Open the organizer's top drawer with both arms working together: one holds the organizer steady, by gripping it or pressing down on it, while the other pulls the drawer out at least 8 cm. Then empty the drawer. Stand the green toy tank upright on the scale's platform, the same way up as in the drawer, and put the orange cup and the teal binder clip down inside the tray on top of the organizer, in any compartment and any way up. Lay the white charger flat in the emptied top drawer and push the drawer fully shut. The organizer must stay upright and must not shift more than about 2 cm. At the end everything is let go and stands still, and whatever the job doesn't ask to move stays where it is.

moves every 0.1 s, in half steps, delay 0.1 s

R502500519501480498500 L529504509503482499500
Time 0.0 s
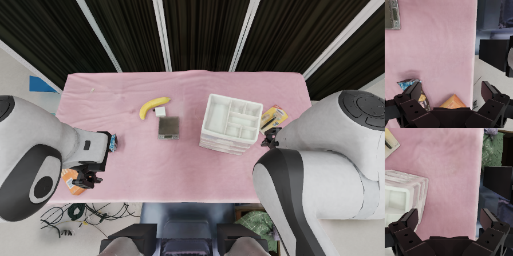C569 R558635275500600499501499400085e557548158 L432637271501600495501495400085e431549157

R505502537503462497500 L558510518504466495500
R509504561505438494500 L598518527508444493500
R515508577504422491500 L626526533509430491500
R518512590504412491500 L637534536507420490500
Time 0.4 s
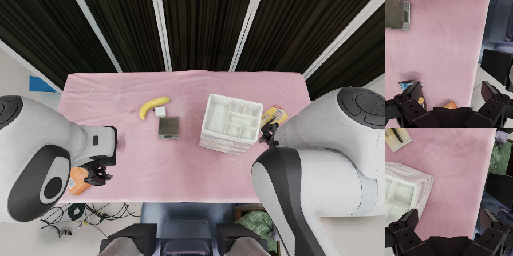C569 R559634280502600502519502402085e558548160 L440637274503600500518499402085e432549157

R519512594502410490500 L642538536507416490500
R520514597502408490500 L643540539508416488500
R519512599502408490500 L643540539508416486500
R519512599502408490500 L647542539513418482500
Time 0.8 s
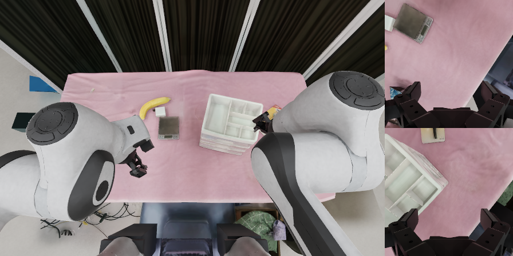C569 R560635292504600508560504420085e561544170 L461640280507599508556503417085e437547160

R520512597503408488500 L654544539519418478500
R519512588503416488500 L658546539529426471500
R516512580503424488500 L662550534536432468500
R515512564502440490500 L655554527545442468500
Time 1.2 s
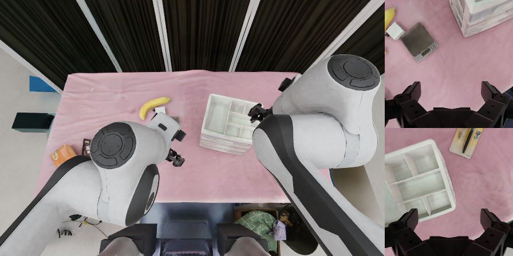C569 R562635304503599513588503453085e563542180 L484644287511596526583505445085e442546165

R514510552501452492500 L648556522551452466500
R510510535499470493500 L622554516549464470500
R509508524498482495500 L598548516546472472500
R506508516499490497500 L568538515536480479500
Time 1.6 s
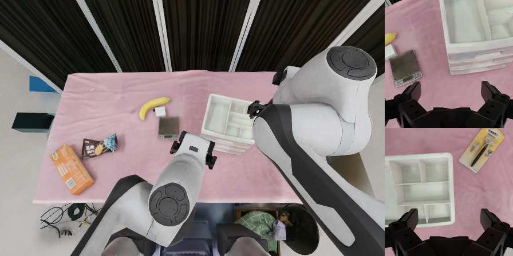C569 R563636310503599515596502473085e564541185 L507650290517582554594504466085e451547170

R506506511499492497500 L550528516529486485500
R507506510499494497500 L525518513518490490500
R507508510 L510508511509494495500
R505508509 L501500512505496498500
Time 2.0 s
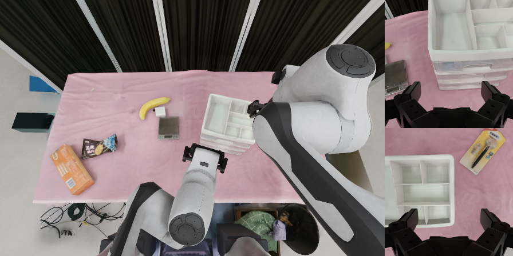C569 R563636311503599515597501475085e564541186 L515655290519573566596500472085e463550172

R504506506 L500496509
R503504503 L501498507
L501500507
L500500504
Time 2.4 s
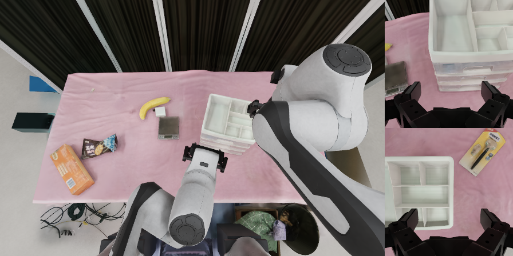C569 R564637312503599514597500476085e564541188 L515655291519572567596500473085e464550172

L500500504
hold
hold
hold
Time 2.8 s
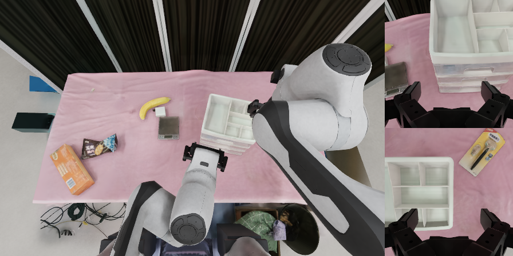C569 R564637312504599514597500477085e563541188 L515655292519571568596500473085e465551172

hold
hold
R503530503500500500460 L503520508500500500489
R507562508500500500460 L505540518500500500489
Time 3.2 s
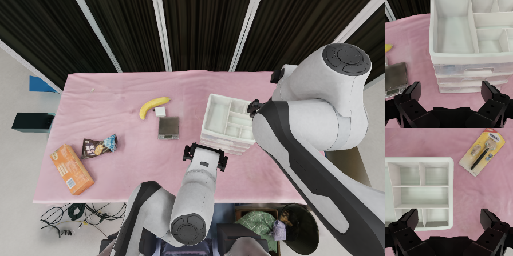C569 R564637312504599514597500477083e563541189 L515655292519571568596500473084e466551173

R510582511500500500460 L508558526498498499491
R509594509498500499468 L510566531
R506586507497500501477 L514566533
R501574507497500501486 L516564532
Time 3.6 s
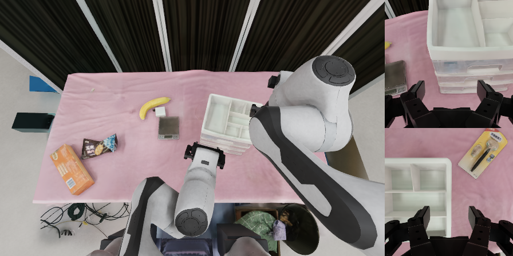C569 R566646314504599515597499476049e563541193 L516664295517571568597502474074e473554180

R499560506 L517556530
R498554505 L515548529
R495538502 L512528521
R494526499 L510512516
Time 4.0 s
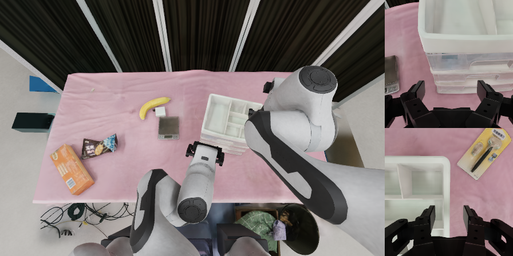C569 R567654315505599514597498477040e561541199 L517673298518572567597500474074e479556190

R493514497 L508500510
R493508497 L510496507
R491508496 L508494506
R491508496 L506494507
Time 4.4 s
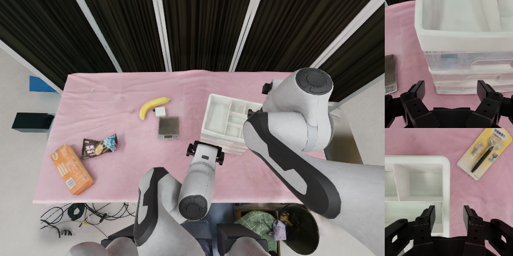C569 R567656315506599514597498477040e561541201 L517675299518572566597499474074e481557192

R491508496500500504460 L504496506
R495506496501500503460 L502498505
R497504497501500503464
R498502499501500503473
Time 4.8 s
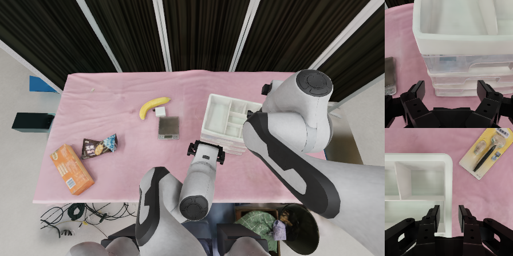C569 R566657315504599514597499477022e561541201 L518674300518571567597500474074e482558191

R500500500500500500483
R500498500500500500492
R500498500500500500493
R500498500500500500493
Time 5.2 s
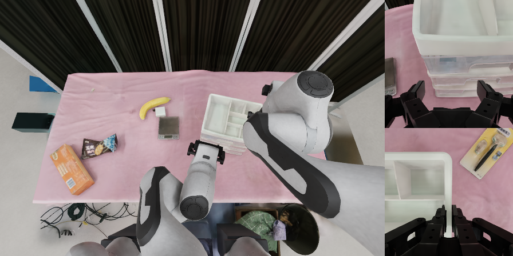C569 R566657315503599514597500477007e561541201 L518674300518571568597500474074e482558192

R500498500500500500493
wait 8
L503504517
L509510533
L511508543
L510506546
L508504535
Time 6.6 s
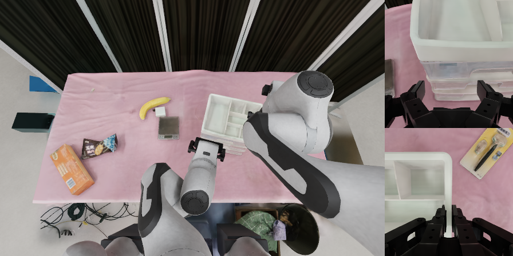C569 R566657315503599514597500477007e561541201 L519675304519572567597499474074e483559195

L507504519
L507506508
L506506501
L504506502
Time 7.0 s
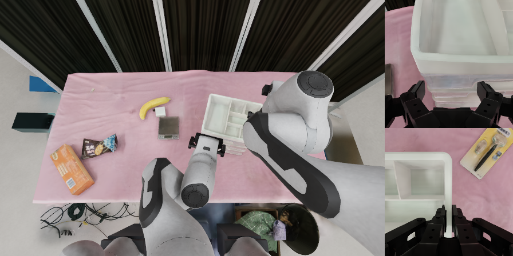C569 R566657315503599514597500477007e561541201 L519675306519571567597499474074e483559197

L503506503
L503504503501500503484
L501504503501498503484
L501502503502498501487
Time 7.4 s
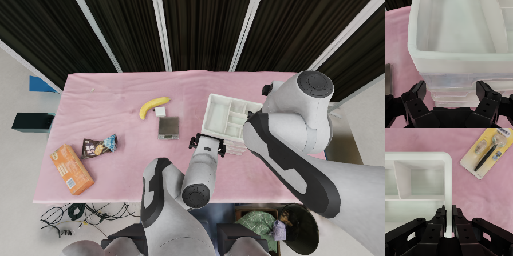C569 R566657315503599514597500477007e561541201 L519675307518571568597500474068e484560197

L504502500500500500492
L504502500500500500492
L504502500500500500492
L504502500
L504502500
L504502500
L504502500
L504502500
L504502500
L504502500
L504502500
L504502500
L504502500
L504502500
L504502500
L504502500
L504502500
L504502500
L504502500
L504502500
L499502482497500503490
L494500464494500504490
L487500437489500504490
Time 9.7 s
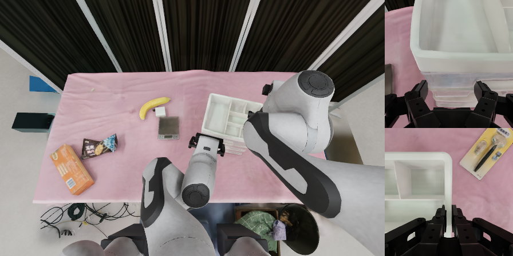C569 R566657315503599514597500477007e561541201 L519675307518571568597499475065e484560196

L483500411484500506490
L476500375477502507490
R505498504 L471500346471504506490
R505500504 L464502323473506505490
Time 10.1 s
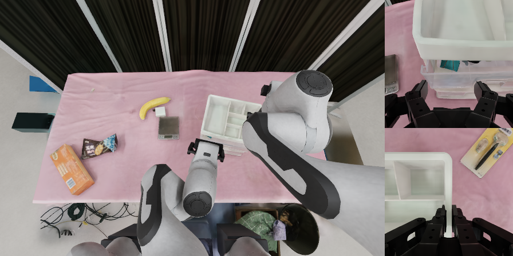C569 R565657314503599513598500478007e561541201 L517674299514574565597501478065e481558188

R505500504 L460506308479508503490
R505502504 L466512339484510501490
R505502504 L473516376488510501490
R505502504 L486518439489510504490
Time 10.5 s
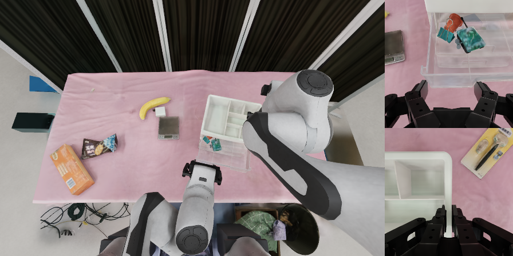C569 R565657314503599514598500478007e561541200 L512673278514578561598500478065e470553172

R505504504 L497518483489508504490
R505502504 L500518496489508504490
R505502504 L501518494489508504490
R505502502 L500518491489508504490
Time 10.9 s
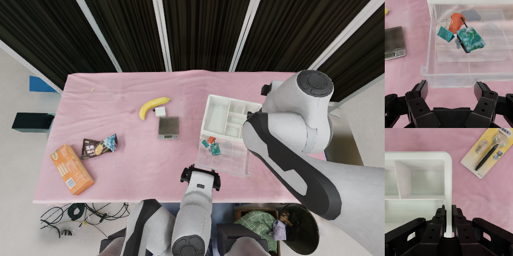C569 R565657314503599514598500478007e561541200 L512673275514578561597500478065e468553169

R505502502 L500518487489508504490
R504502502 L498518486490508502490
R504502502 L499518484490506502490
R504502502 L499518484490506502490
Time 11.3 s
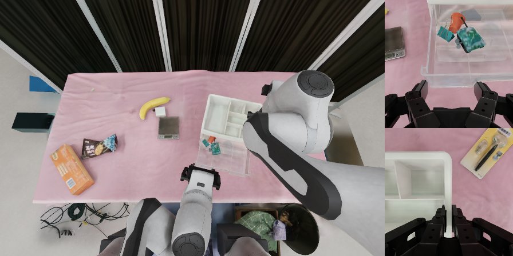C569 R565657315503599514597500477007e561541200 L512673276514579560597500477065e467552171

L500516485492506503490
L500514485494506504490
L500510485495504502490
L500510485497504503490
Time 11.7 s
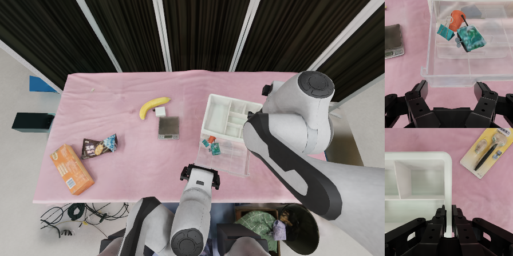C569 R566657314503599514597500476007e561541200 L511674275515580558597499476065e467551173

L502508486
R500500504 L501508487
R500500504 L501506487
R500500504 L501506487
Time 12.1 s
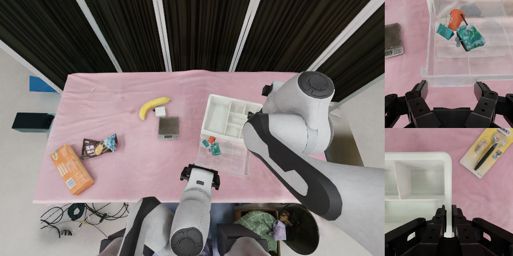C569 R566657314503599514597500476007e561541200 L512674275515580558597499475065e466551174

R500500504 L501506487
R500500504 L501506487
R500500504 L501506487
R500500504 L501506487
R500500504 L501506487
R500500504 L501506487
R500500504 L501506487
R500500504 L501506487
R500500504 L500504491499500502515
R500500504 L500500496500500500515
R500500504 L500500496500500500515
L496494505502494496507
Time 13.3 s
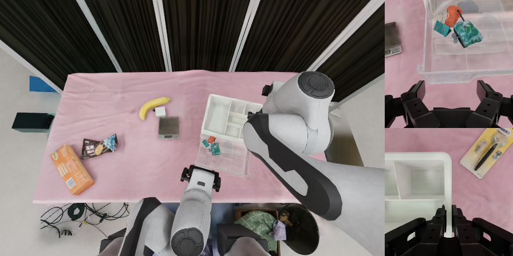C569 R566657314503599515597501476007e561541200 L512675273516581556596500473077e466551175

R501500503499500497528 L490490513503492497500
R501500503498500499528 L487488518506490496500
R502500501498498499527 L484488521506488496500
R500502496498498499518 L484486521506488496500
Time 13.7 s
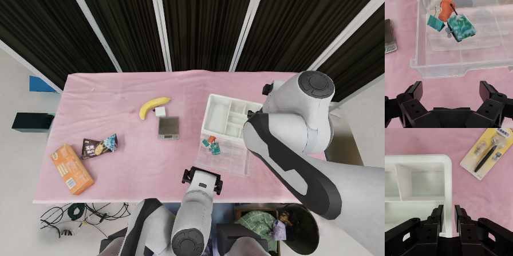C569 R566656316503599516597501476026e561541201 L513676272517582554596500470080e465550176

R499508493496498498510 L484486521506488496500
R500508491 L486488520506490496500
R500508491 L489490515505492498500
R499506493 L493492510504494500500
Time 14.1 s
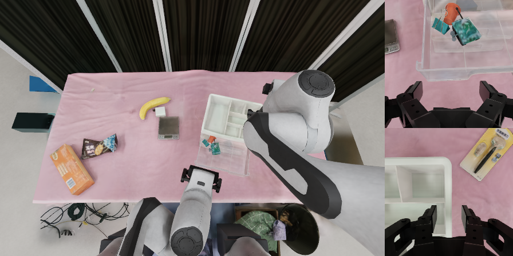C569 R566656316503599516597500476035e561541201 L512675274516582555597499474080e465550175

R499504493 L495494506
R498500495 L498496504
L501500498
L502500496
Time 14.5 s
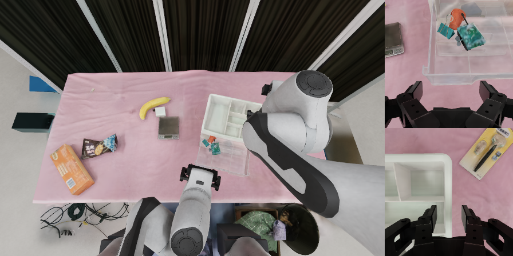C569 R566657315504599514597500476035e561541201 L511674275515580558597499476080e466551174

L502502495
L498482475498502499470
L494460455497500501470
R503458497 L504424462492498503473
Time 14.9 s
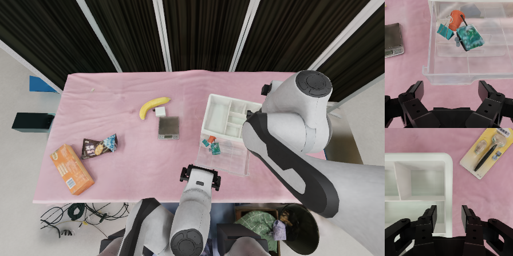C569 R566657315504599514597500476035e561541201 L511673274515580558597498477073e464551171

R506418496 L516394479490498508482
R543388478499506502500 L541394516484492510492
R578374459497510503500 L563404546478486510500
R620392434496516505500 L563436555478486510500
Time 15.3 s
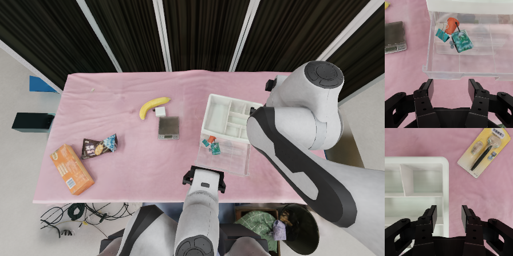C569 R569646313504599512597499475035e563541194 L516658271511585552598498482050e456553157

R645416419493518506500 L555466558476486509500
R655438410492518507500 L530492545481490507500
R656450408490518507500 L515506529486494507500e535494540
R652454413490516507500 L506514516491498505500e519494531
